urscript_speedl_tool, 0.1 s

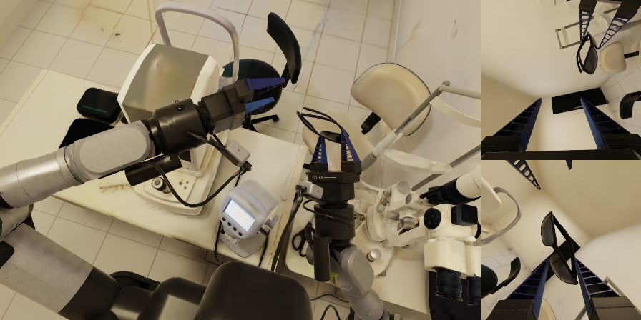R 209 569 288, -10 -40 91, 61 -75 -26, 53. L 67 455 323, 93 4 37, -11 98 17, 81. Camera 1028, 0 93 37, 100 0 0

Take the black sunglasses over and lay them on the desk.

speedl(in_tool([0.000, 0.000, 0.000, 0.00, 0.00, 0.00]), a=5) # right
rq_move(141) # right
speedl(in_tool([0.163, 0.163, 0.120, -0.50, 0.52, 0.74]), a=5) # left
rq_move(58) # left
